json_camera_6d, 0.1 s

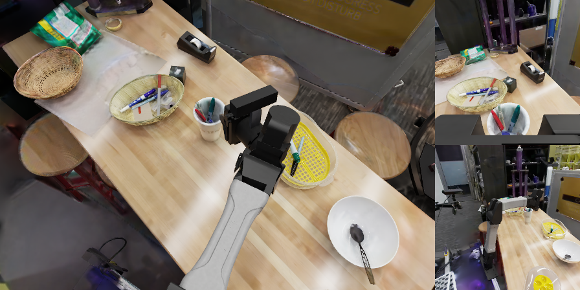R 20 -68 682, -48 -65 59, 88 -38 29, 20. Camera 786, 0 -43 -90
{"arm": {"position": [0.020, -0.068, 0.682], "rotation": [-0.036, -0.656, -0.754, 0.877, -0.382, 0.291], "gripper": 0.020}}

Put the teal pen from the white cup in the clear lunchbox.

{"arm": {"position": [0.015, -0.057, 0.698], "rotation": [0.085, -0.791, -0.606, 0.973, -0.066, 0.223], "gripper": 0.019}}
